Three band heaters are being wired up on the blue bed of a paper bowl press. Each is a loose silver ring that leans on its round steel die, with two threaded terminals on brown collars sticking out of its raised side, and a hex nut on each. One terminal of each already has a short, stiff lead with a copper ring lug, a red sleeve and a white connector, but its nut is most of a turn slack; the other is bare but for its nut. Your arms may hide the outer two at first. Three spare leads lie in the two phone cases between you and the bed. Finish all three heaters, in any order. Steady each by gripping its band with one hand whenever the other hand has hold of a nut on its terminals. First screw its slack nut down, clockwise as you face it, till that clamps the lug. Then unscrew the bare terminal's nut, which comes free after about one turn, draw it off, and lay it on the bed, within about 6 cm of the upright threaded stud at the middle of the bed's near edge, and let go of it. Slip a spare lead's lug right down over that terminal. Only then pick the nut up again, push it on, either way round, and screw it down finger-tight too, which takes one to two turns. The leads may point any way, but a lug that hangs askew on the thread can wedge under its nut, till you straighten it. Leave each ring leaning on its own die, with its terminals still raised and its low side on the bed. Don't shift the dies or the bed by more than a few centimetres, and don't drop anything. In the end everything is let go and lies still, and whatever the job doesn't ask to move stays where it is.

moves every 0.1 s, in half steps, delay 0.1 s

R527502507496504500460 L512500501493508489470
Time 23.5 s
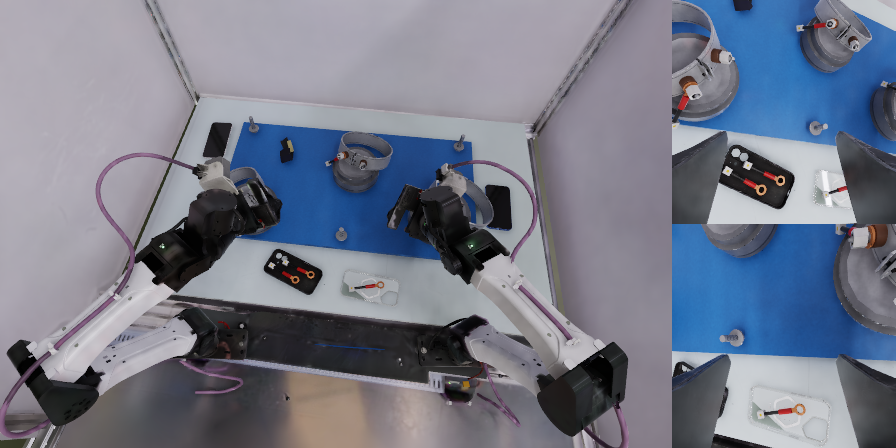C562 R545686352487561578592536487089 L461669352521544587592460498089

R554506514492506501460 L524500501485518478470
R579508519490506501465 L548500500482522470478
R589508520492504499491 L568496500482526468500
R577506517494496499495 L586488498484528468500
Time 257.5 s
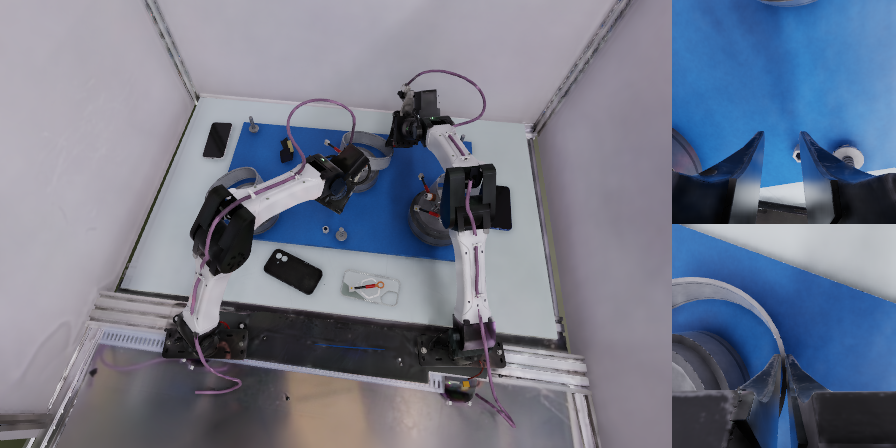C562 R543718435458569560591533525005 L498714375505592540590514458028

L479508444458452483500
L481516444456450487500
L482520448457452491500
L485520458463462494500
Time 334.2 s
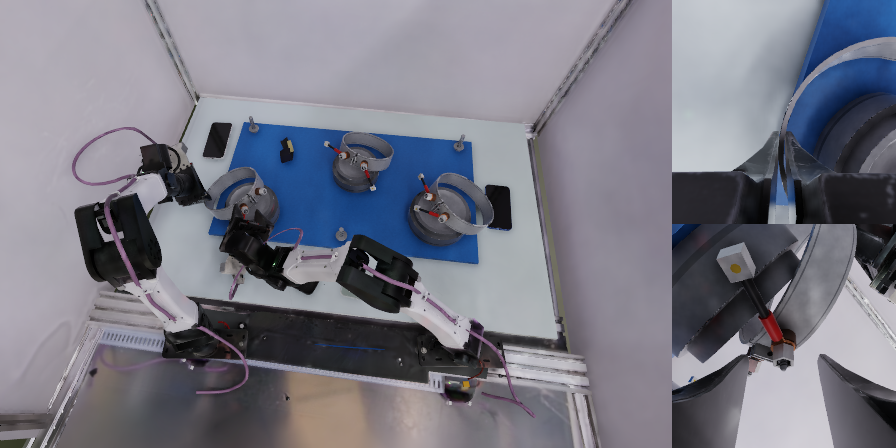C562 R443704368453539579427433489058 L410720389515582556593470520005

hold
R497500494498500502460
R495500491498500504460
R495500491498500502460
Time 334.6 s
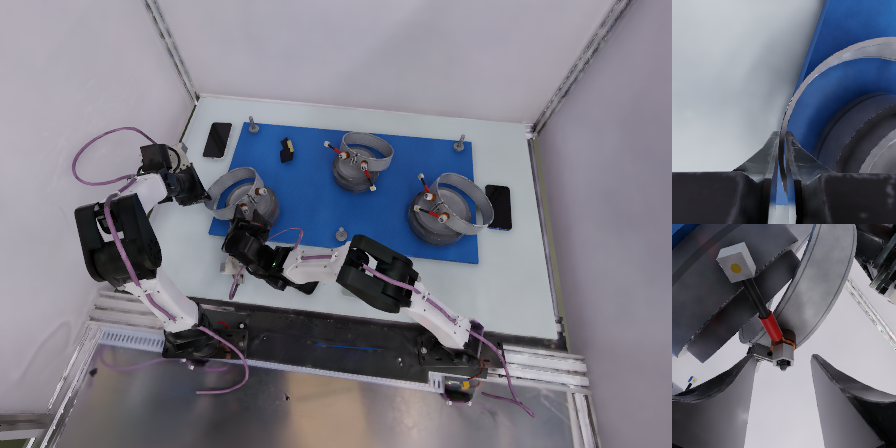C562 R443704368453539579427433489020 L410720389515582556593470520005

R495500493498500502480
R493500491498498504485
R493498491498498504486
R493498491490504515486
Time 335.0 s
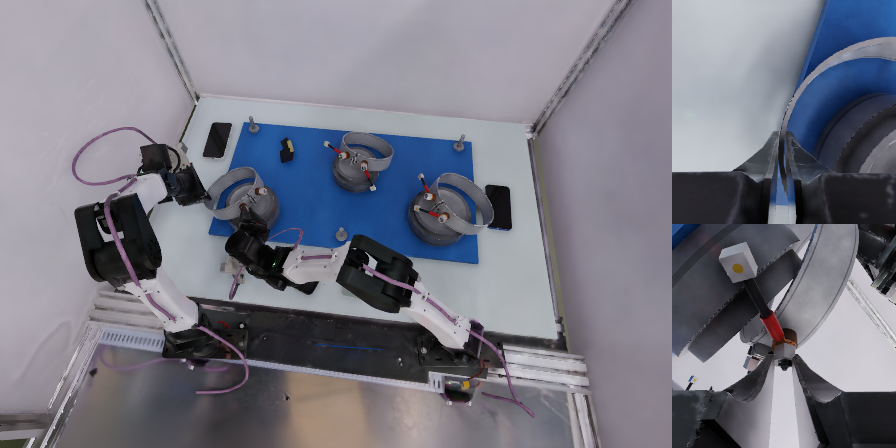C562 R443704368453539579427433489015 L410720389515582556593470520005

R493498491483510528490
R493498493471520548490
R495498495463526561490
R497498494458530569490
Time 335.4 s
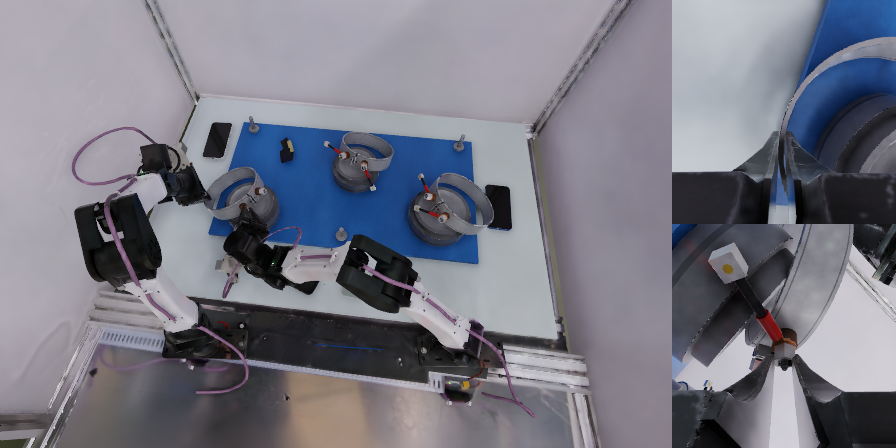C562 R443704368453539579437422501015 L410719389514582556593470520005

R497496494454532572490
R497496494454534574490
R497496494453534576490
R497496492453536578490
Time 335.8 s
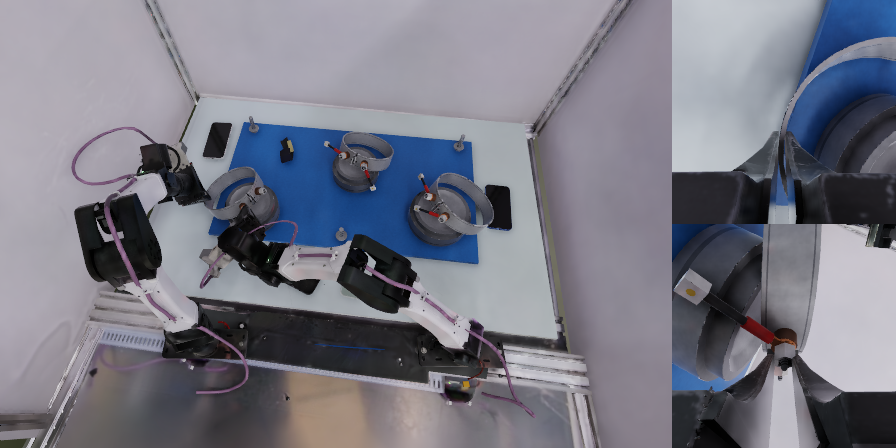C562 R443704368453539579471408528015 L410719389514582556593470520005

R497496490453536578490
R495496491451536580490
R495494491449536583490
R497494490450536585490
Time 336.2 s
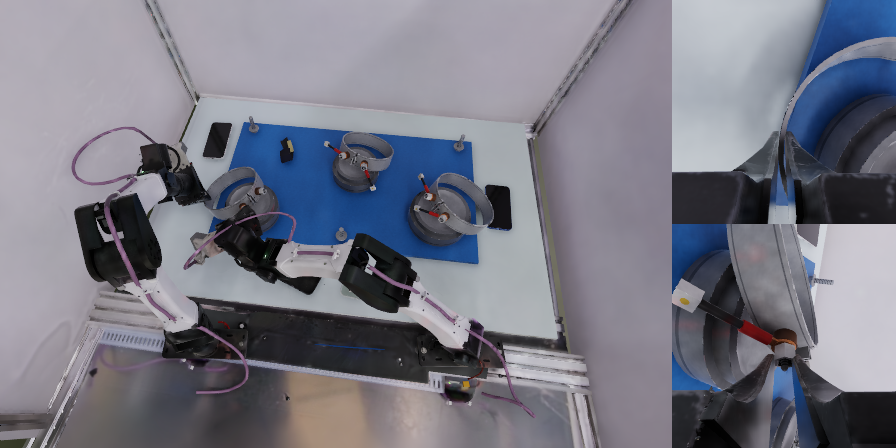C562 R442703368453539579500410544015 L410719389514581556593470520005

R497494488446538589490
R497494488444538591490 L502504496
R497492490442538591490 L502504496
R499492490442538591490 L502506496
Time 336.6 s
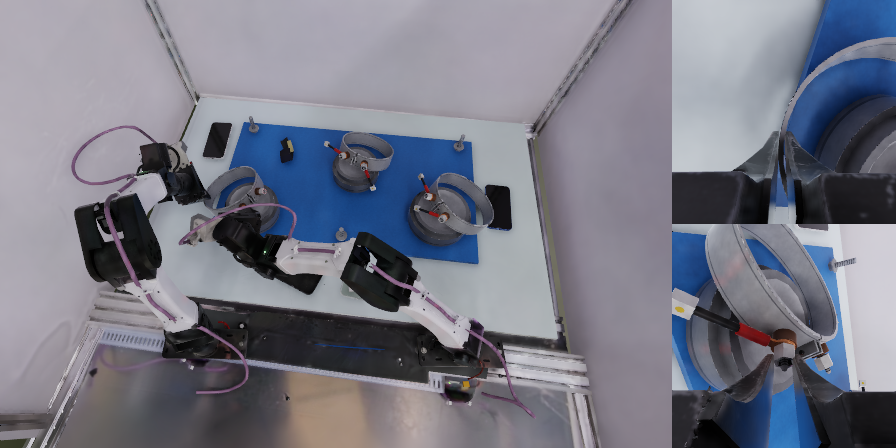C562 R442703368454537581536425555017 L410719389514581557594471519005

R499492490440538592490 L503506496
R499492490441536594490 L503504496
R499492490441536594490 L502504496
R499492490441534594490 L502504496
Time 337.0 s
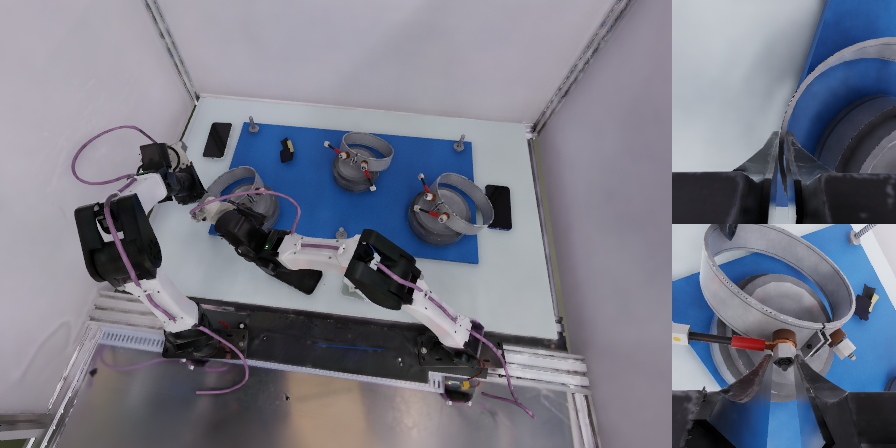C562 R443703369455538581572460558018 L410719389514581557594471519005

R499490490442534591490 L502506496
R499490490444532589490 L503506496
R499490490446532589490 L502504496
R499490490448532587490 L502504496
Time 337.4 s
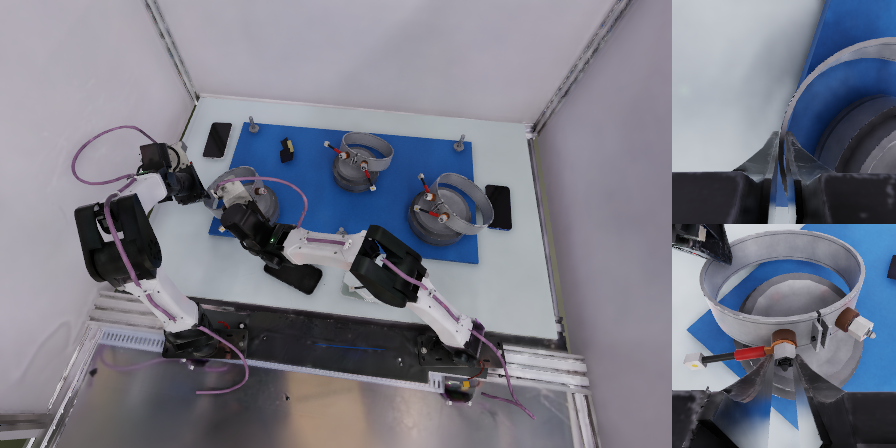C562 R443703369455539581587497550016 L410719389514581557594471519005

R499490490448532587490 L502504496
R502488496453530578490 L502504496
R506488499458526571490 L502504496
R508486503465522561490 L502504496
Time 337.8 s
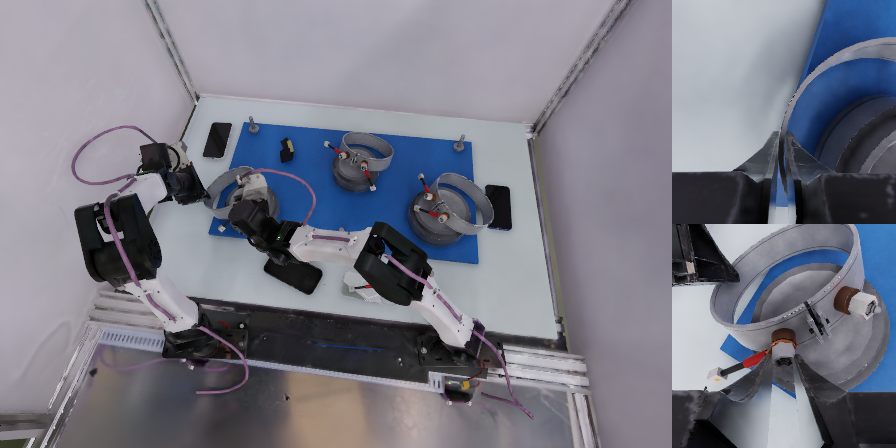C562 R443704369455539580588533534018 L410719389514581557594471519005

R508486503473516546490 L503504496
R508486501480510535490 L503504496
R508486501487508526490 L502504496
R508486501490506519490 L502504496
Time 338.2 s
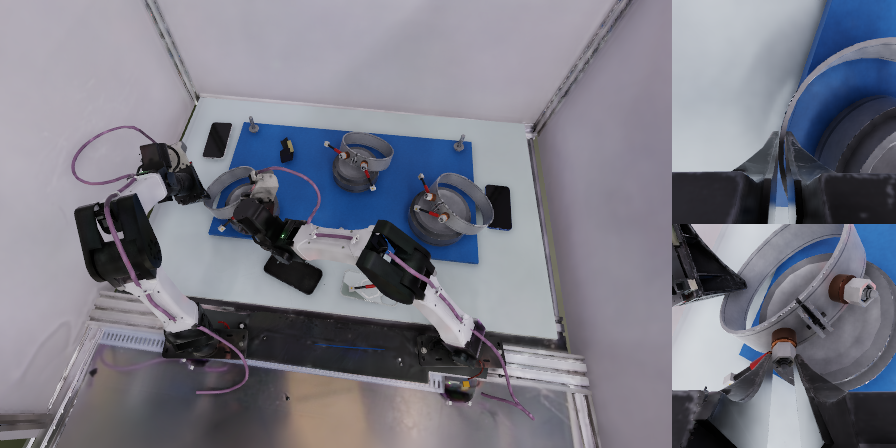C562 R443704369454539579585544528018 L410719389514581557594471520005

R508486501492504517490 L502504496
R508486499492502515490 L504504498
R508486499493502513490 L502502498
R508486499497502506490
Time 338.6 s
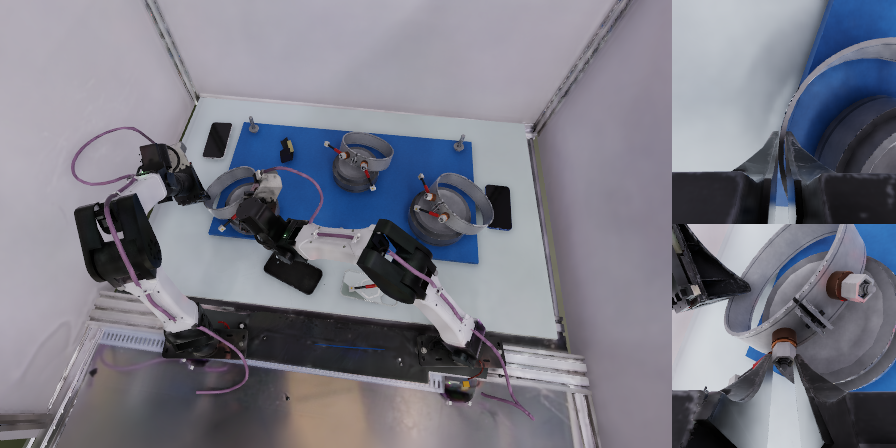C562 R443704369452539578582551525017 L410720389514582556593470521005

R506488499
R506488499
R504490500
R504490500
R504490500
R504490500
R504490502
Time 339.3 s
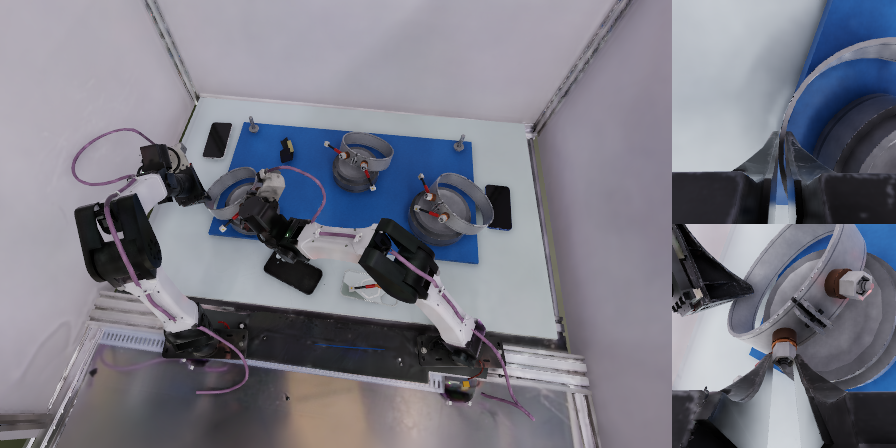C562 R444703369452540578582552524017 L410720389515582556593469521005

R502490502
R500490502 L498498504
R500492502 L497498504
R498492502 L495498505
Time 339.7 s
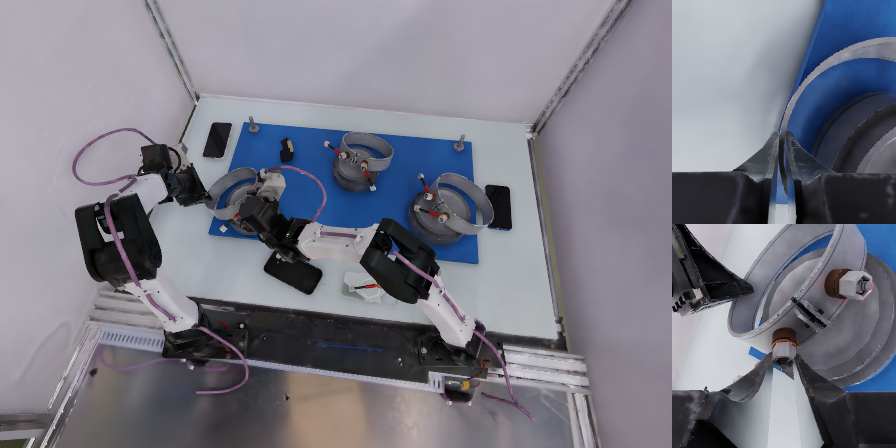C562 R444703369452540578582551524017 L411720388515582555593469521005

R498492502 L495498505
R498492502 L495498505
R498492502 L495498505
R498492502 L495498505
R498492504 L495498505
R498492504 L495498505
R498492504 L495498505
R498492504 L497498504
R498492504502500502540 L497498504
R498494504502500502540 L497498504
R503488490502500502537 L497498504
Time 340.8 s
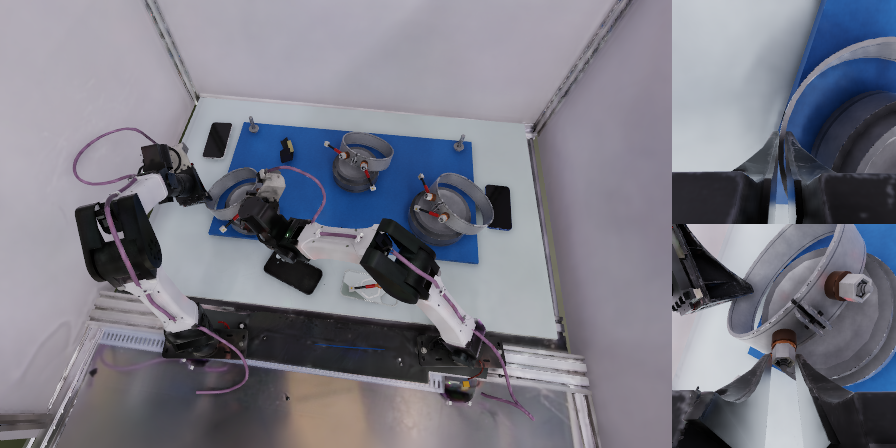C562 R445701369454539580583550524054 L411720389516581556593469518005

R502494468498496502505
R509498461488480503500
R517506456480466504500
R515514458469464514500
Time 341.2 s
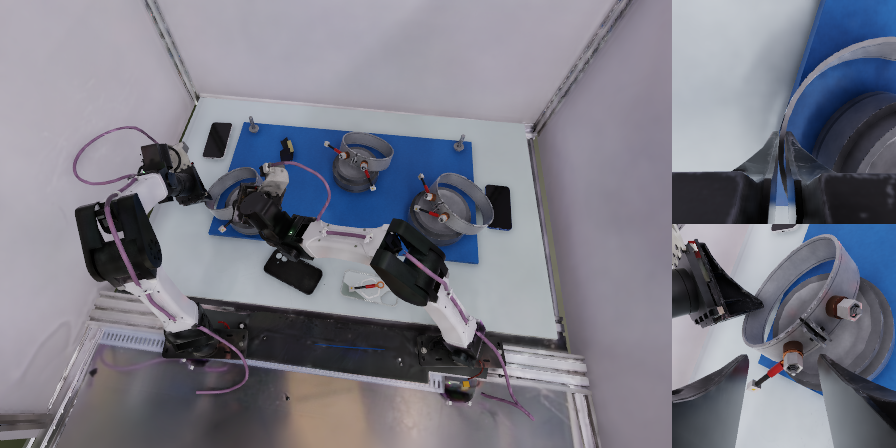C562 R448692368450535579580554527058 L411719389516581556594470518005

R510518463460466523500
R506528469453472530500
R502538464446474533500
R502544464442476535500
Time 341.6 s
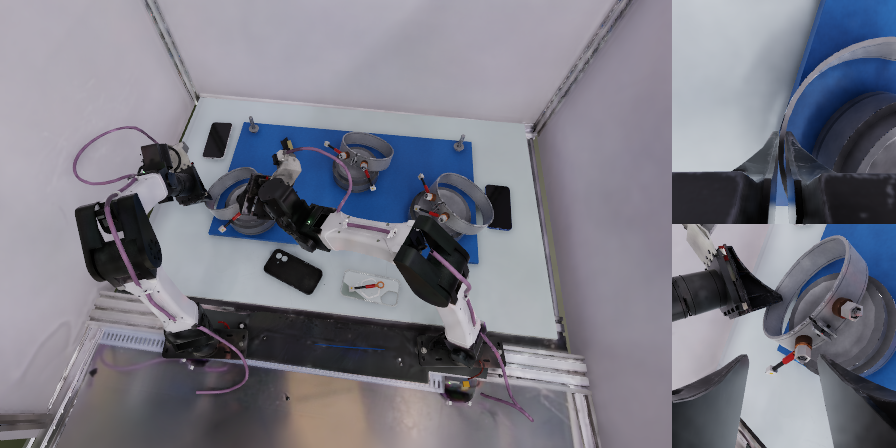C562 R452686368441536572571566526058 L411719389516581556594470518005

R502542468440476535500
R503542475438476536500
R504542481438476536500
R505548487436476534500
